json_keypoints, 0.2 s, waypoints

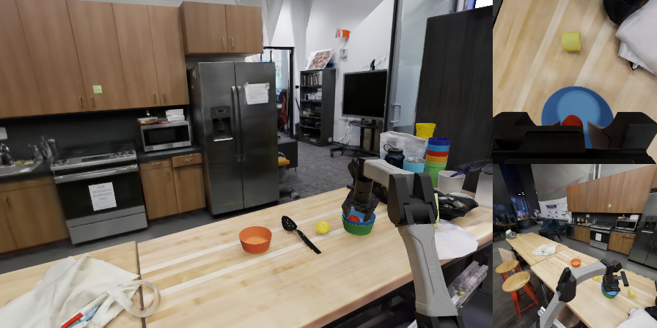R 434 -200 42, 28 -24 -93, -90 -42 -16, 57. Camera -213 547 572, 87 -41 -29, -44 -90 -6
{"arm": {"points": [401.4, -171.1, 153.9, 468.8, -183.9, 48.2, 400.1, -215.9, 36.2]}}

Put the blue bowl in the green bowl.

{"arm": {"points": [402.3, -172.2, 151.2, 469.8, -185.4, 45.8, 401.7, -217.2, 33.6]}}
